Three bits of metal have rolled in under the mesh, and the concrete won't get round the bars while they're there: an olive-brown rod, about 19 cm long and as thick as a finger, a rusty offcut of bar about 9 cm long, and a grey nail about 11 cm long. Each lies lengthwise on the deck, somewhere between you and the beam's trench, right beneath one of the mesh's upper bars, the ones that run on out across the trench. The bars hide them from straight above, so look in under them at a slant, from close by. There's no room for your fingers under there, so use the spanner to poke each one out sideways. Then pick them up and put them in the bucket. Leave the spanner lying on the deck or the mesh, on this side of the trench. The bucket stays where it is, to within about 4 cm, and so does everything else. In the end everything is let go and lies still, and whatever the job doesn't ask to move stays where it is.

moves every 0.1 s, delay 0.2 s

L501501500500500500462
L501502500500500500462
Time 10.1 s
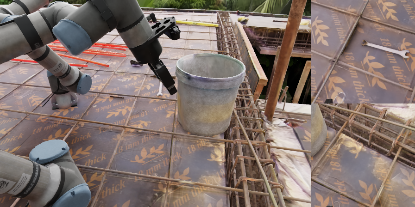C531 R506575403545588516531501405088 L442571595547587519529505404088

L502503500500500500462
L502503500
L502503500500500500477
L503504500500500500492
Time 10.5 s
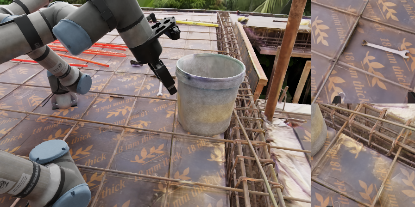C531 R506575403545588516531501405088 L442571595547586519529505404058

L503504500
L503504500
L503504500
L503504500
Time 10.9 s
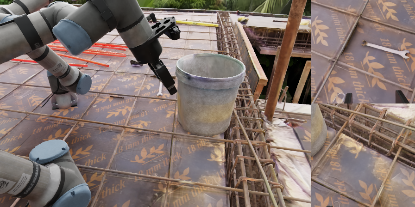C531 R506575403545588516531501405088 L443572595547586519529505404049

L502504500
L502503500
L501502500
hold
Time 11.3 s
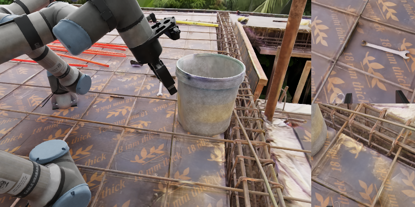C531 R506575403545588516531501405088 L444573595547586519529505404049

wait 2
L502501501500501500500
L505503504500504501500
L511507507501509503500
L517512511501515505500
L525517515502521507500
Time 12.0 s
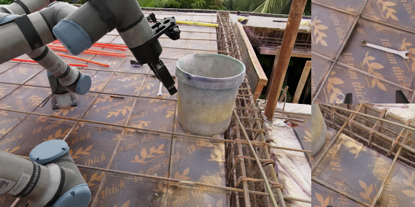C531 R506575403545588516531501405088 L444574595546587518527505404049

L532523518503528509500
L540531520503533510500
L547539521503539511500
L553548521503544511500
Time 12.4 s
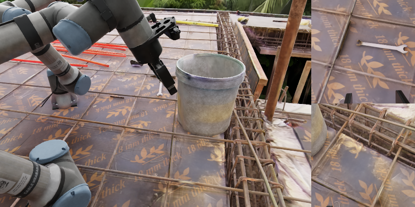C531 R506575403545588516531501405088 L451578599543589511508508401049

L558557520503548511500
L562566517502551510500
L565575513502554509500
L567583508501555508500
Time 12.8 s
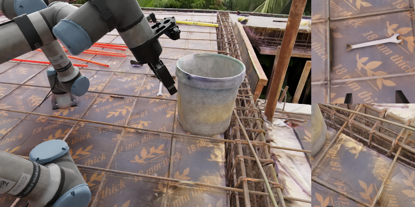C531 R506575403545588516531501405088 L463591604536593498471509405049

L567590502500556507500
L565596496499556506500
L562600490497556505500
L558602485496554504500
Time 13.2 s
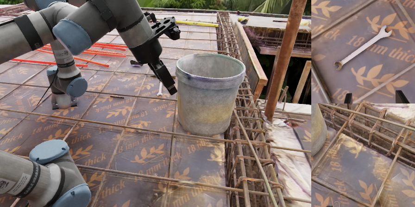C531 R506575403545588516531501405088 L479611606525595484431506428049

L552601481495552503500
L546598478495548502500
L539593476495544501500
L532585475495539500500
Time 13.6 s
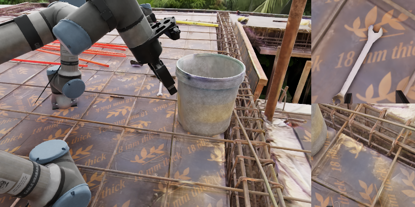C531 R506575403545588516531501405088 L493635602512595472406501465049

L525574477495533500500
L519560480496527500500
L513543485497519500500
L508527491498512500500
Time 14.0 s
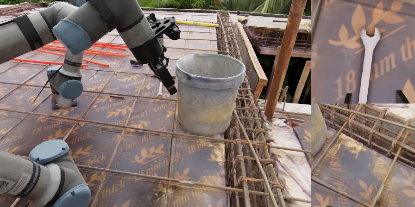C531 R506575403545588516531501405088 L500655596501594466400500496049

L505515495499507500500
L503508498499504500500
L502503499
hold
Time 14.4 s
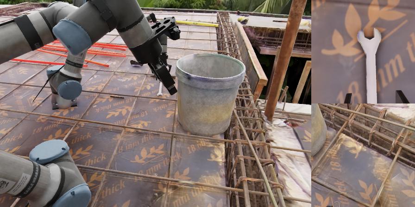C531 R506575403545588516531501405088 L502662594498593464400500505049

hold
hold
hold
hold
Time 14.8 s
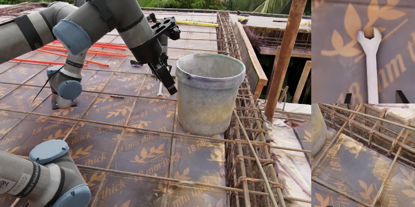C531 R506575403545588516531501405088 L502662594497593464400500507049

hold
L499506500500499500485
L499512500500499500485
L498517500500499500485
L497521499
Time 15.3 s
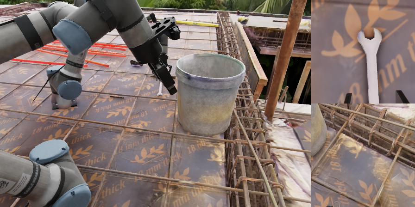C531 R506575403545588516531501405088 L502662594497593464400500507049

L497523499
L497524499
L498525500
L498525500
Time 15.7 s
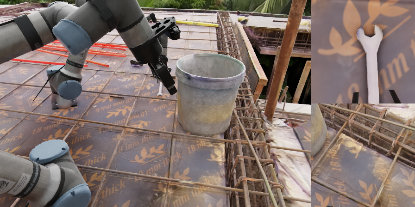C531 R506575403545588516531501405088 L502667593498593464400500506035

L498522500
L499519500
L499514500
L499510501
